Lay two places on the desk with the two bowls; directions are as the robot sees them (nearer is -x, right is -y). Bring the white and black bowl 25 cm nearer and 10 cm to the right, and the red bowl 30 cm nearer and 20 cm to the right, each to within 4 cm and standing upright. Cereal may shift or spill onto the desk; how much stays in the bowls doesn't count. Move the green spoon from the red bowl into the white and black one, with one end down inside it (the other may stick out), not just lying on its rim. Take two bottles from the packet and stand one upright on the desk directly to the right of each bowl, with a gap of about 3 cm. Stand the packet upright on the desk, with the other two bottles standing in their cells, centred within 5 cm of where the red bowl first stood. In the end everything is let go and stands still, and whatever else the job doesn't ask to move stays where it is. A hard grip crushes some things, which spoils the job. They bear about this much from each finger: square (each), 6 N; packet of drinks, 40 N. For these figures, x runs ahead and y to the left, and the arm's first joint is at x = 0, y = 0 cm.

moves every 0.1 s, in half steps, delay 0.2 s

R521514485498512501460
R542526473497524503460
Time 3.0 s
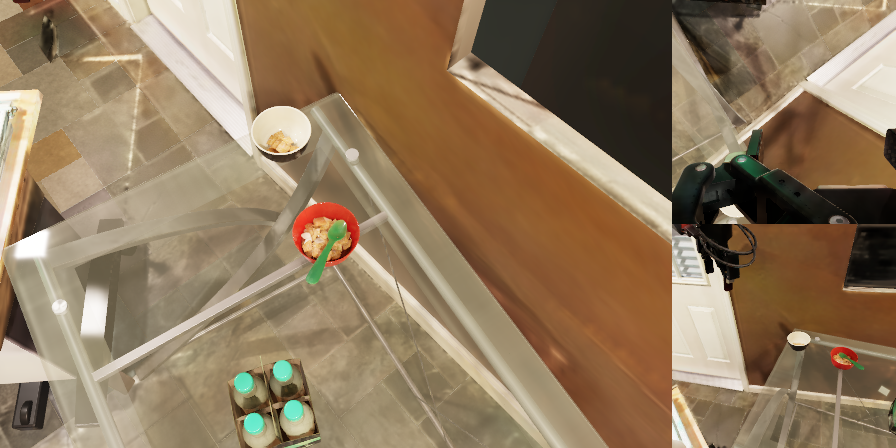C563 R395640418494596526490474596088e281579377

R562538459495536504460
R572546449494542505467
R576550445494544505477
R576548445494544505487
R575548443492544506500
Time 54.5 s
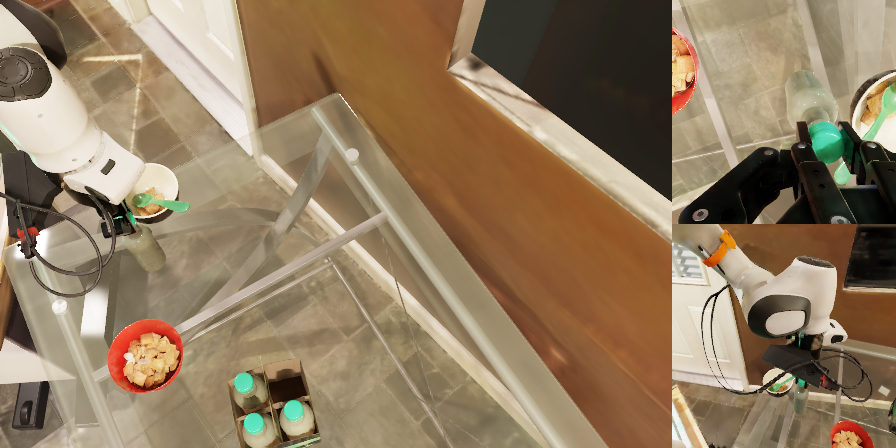C563 R419705356501600500469500595026e326572384

R496496498
R496496498
R497496497
R497496497
R497496497
R497498497
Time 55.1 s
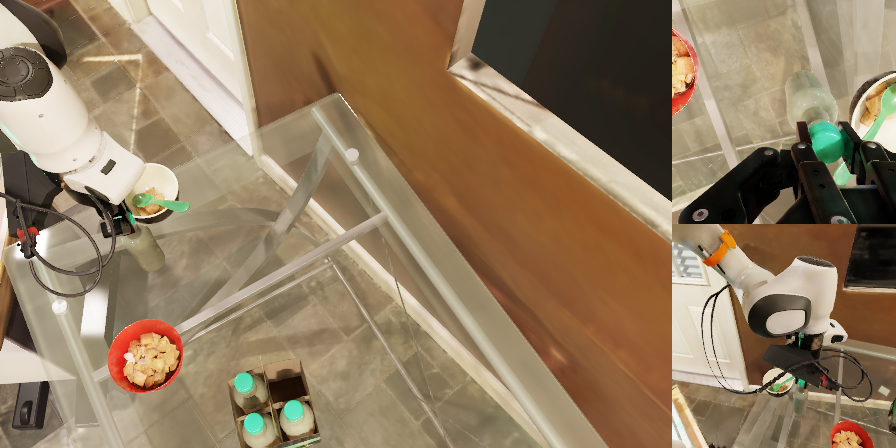C563 R419705355500600500469500595026e326572384

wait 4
R498500501500498500518
R498500501500498500518
R498500501500498500518
R498500501500498500511
R497454500
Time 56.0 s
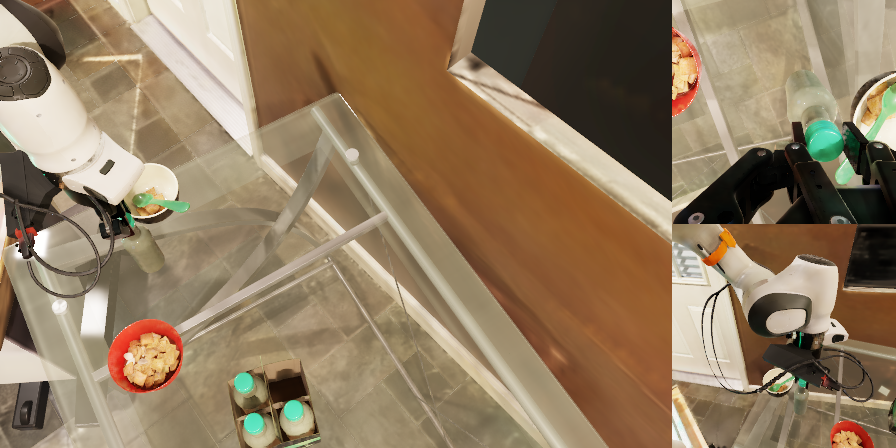C563 R419704355500600500470500595042e324571385

R496408498
R512394480
R530396465
R544434446
R555468432
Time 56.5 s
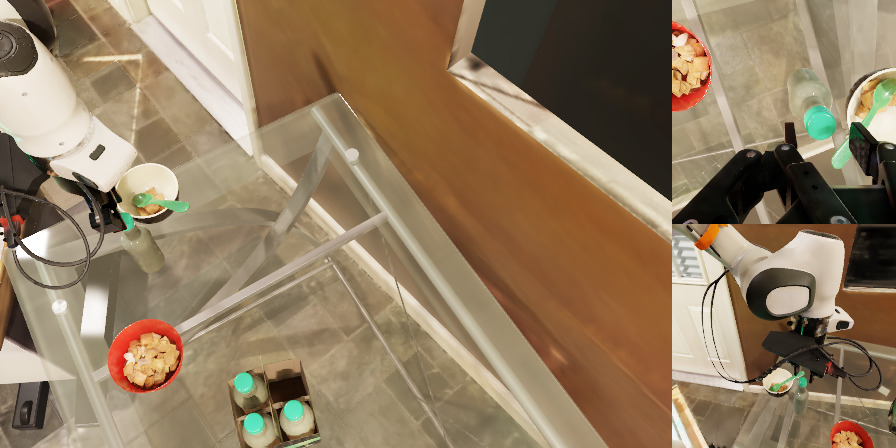C563 R419693354500600499469501595044e320571387

R561494424
R569512420504498505500
R576522419505498503500
R577526421505498503500
R579526422505498503500
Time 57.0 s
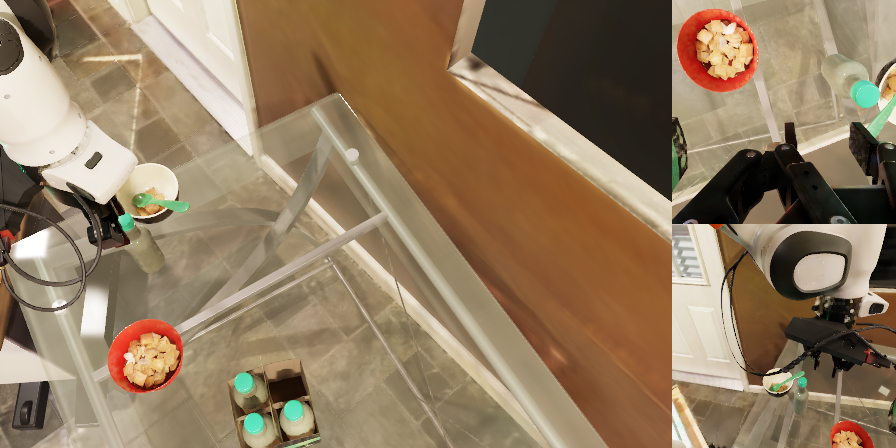C563 R426684341502600498470503595044e323571384

R579526420505498503500
R579524422505496503500
R580526421505496503500
R580528421504496502500
R579528422
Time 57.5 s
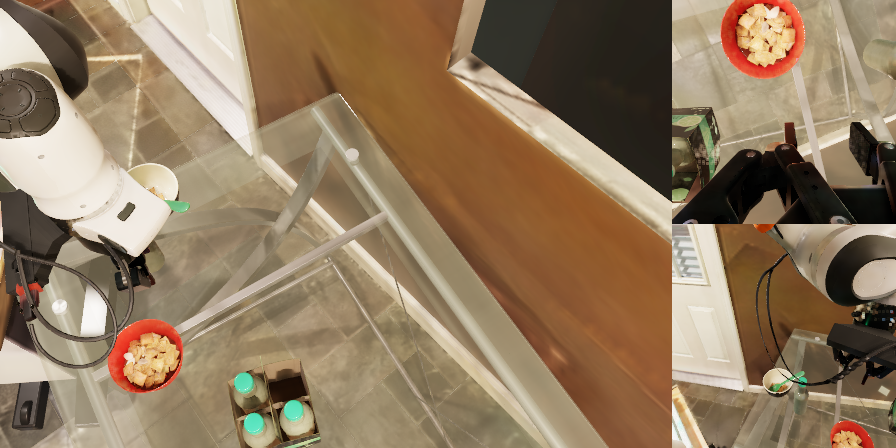C563 R437684327501600498471502596044e335574375

R580530421
R580530421
R580530421
R580532421
R582534420
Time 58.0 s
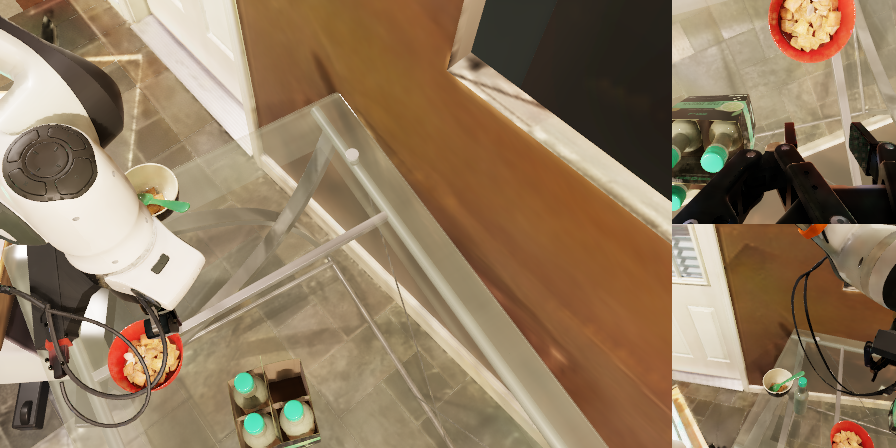C563 R447685312501600498470502596044e346579366

R582534420
R582536420
R583536419
R581538423
R568538444
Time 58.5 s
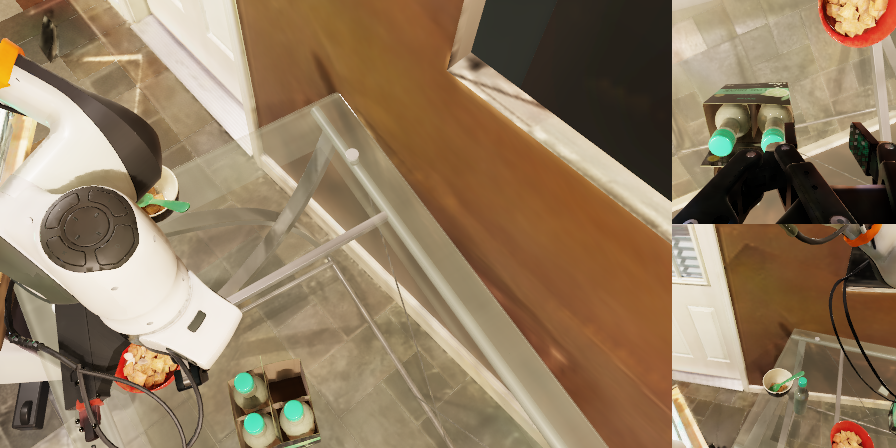C563 R459685296501600498471502596044e357588356

R563538451
R557538459
R554536461
R550536464
R544538469
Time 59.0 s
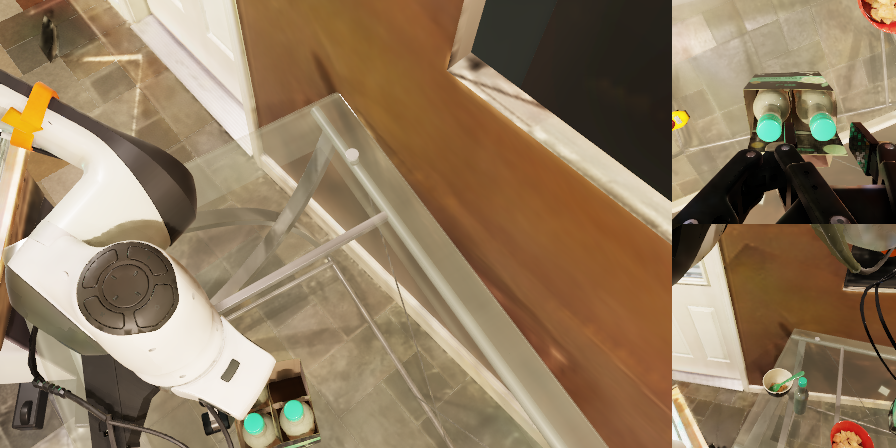C563 R466685287501600499471501596044e364596350

R541538474
R536538478
R534538482
R531538485
R530538486
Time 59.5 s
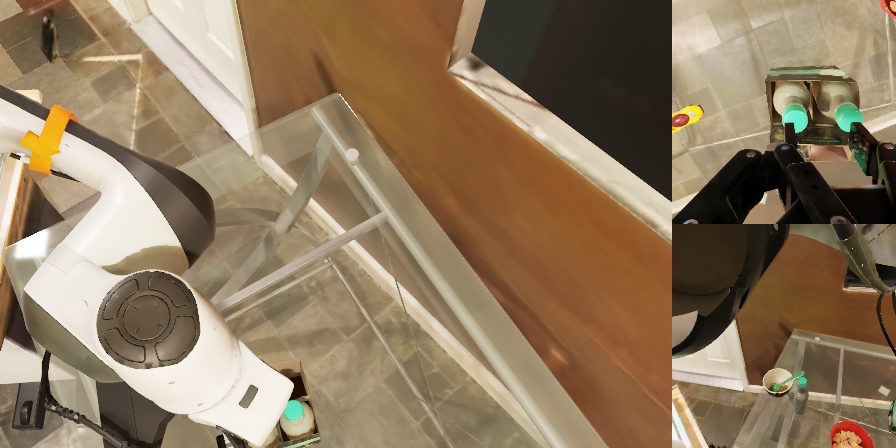C563 R470685282500600499471501596044e368602346

R528538487
R526538491
R522538495
R520538499
R518538500
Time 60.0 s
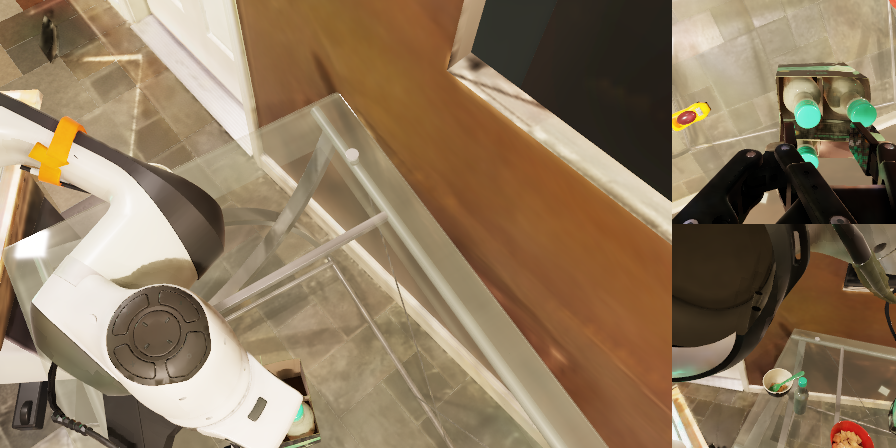C563 R472686280501600499471501596044e371606344

R517536502
R515536503
R515534503
R514524504
R511510504
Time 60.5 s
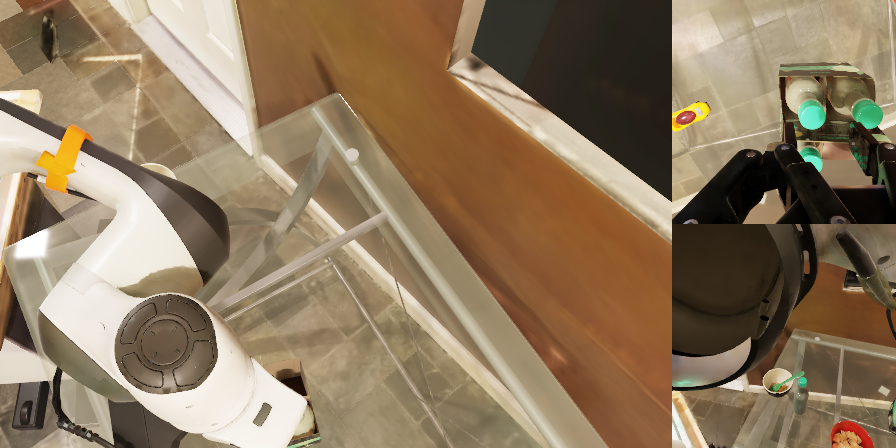C563 R473688279500600500470500595044e372608344

R508500504
R504494502
R500494500
R497496500
R496498501
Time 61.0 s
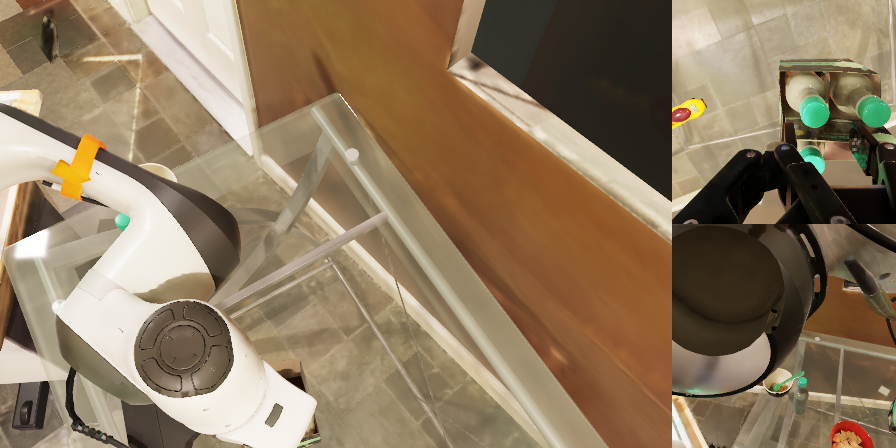C563 R475690279500600500469500595044e373610343

R496500501
R496500501
R497500503
R497500503
R497500503
R498500504
R498500504
R498500504
R500528503
R503558500
R504574499
R507582496
R507570496
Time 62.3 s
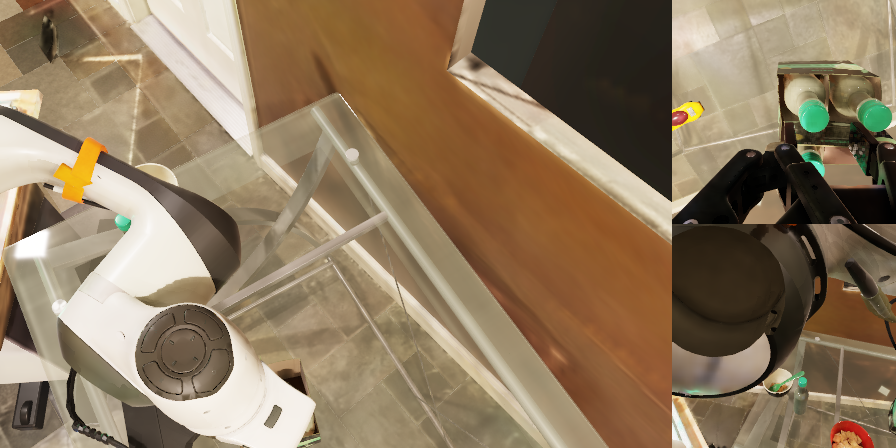C563 R474694280499600501469499595044e373611343

R506554498
R506532498
R506516498
R506508498
R507504496
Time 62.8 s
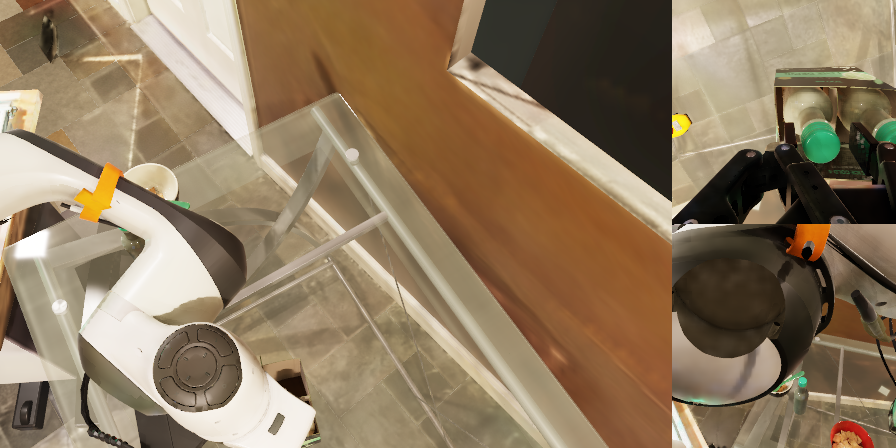C563 R473704280499600501469499595044e374613342

R506504498
R506504498
R504504499499500498460
R503504500500500500460
R503504500500500500460
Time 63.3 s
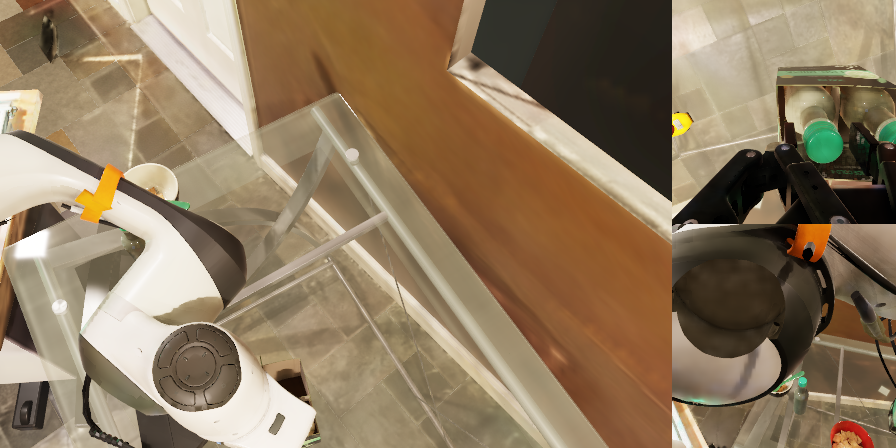C563 R474704280500600500469500595043e374613342

R502502499500500500469
R500462500500500500474
R497422503500500500474
R497380503500500500474
R495348504
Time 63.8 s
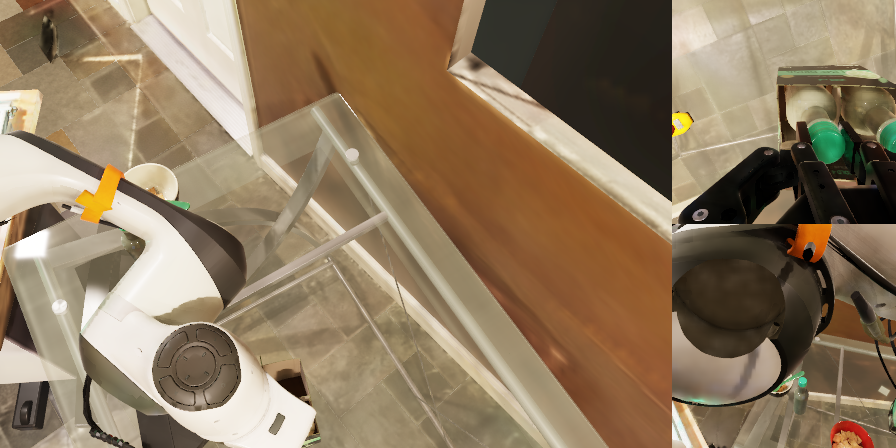C563 R474704280500600500469500595026e374612342

R494334505
R495336507
R492344506
R490350503500500500490
R470380489501514502490
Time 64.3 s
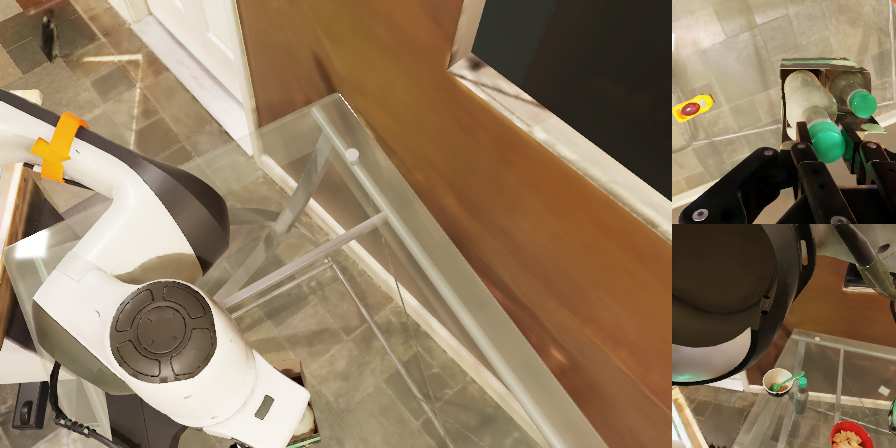C563 R473677280501600499469501595026e371607344

R451404475503528500490
R429450470505540503490
R412484469505546503490
R404516483505546503490
R401536499505544503490
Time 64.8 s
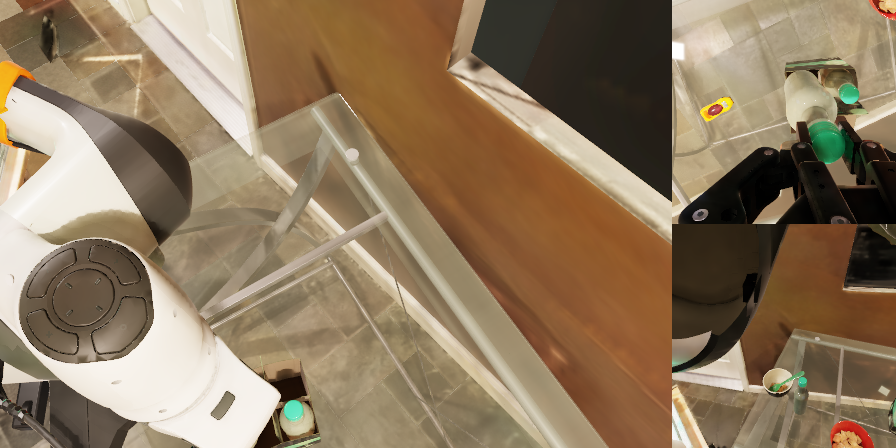C563 R467662275501600498483502599026e368602345

R404540512503540500490
R407544525501536502490
R409546531500534500490
R410548535502532499490
R412552538502530499490
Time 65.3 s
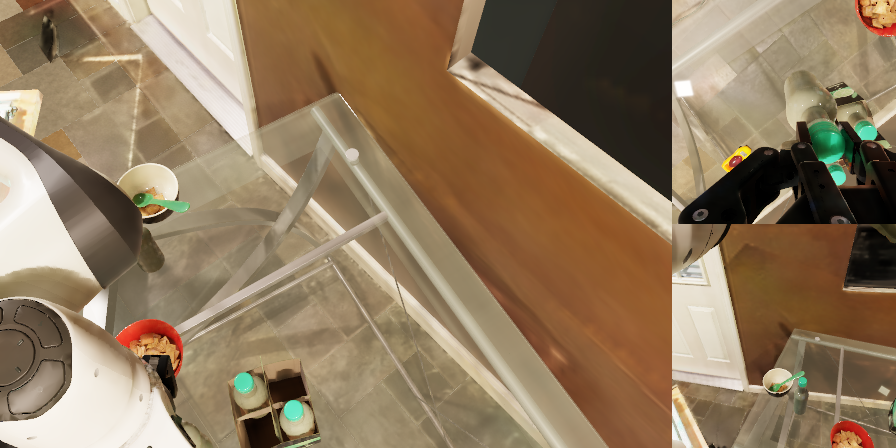C563 R454671272499600500504500600026e360594347

R414554537502530499490
R418552536499530498490
R424554537499532498490
R428554536499534498490
R435552535500534497490
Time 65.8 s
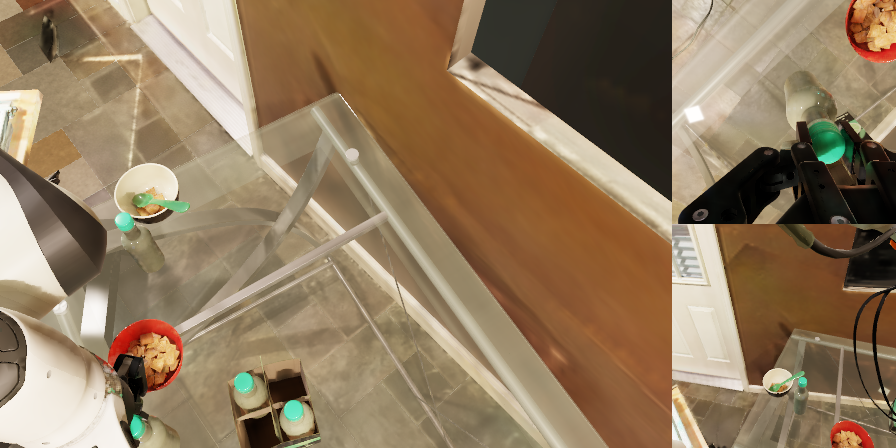C563 R439685276499600500522500598026e353587352

R455530527500526497490
R470526520500516497490
R483522514497510497490
R490522510497508497490
R494520508499506498490
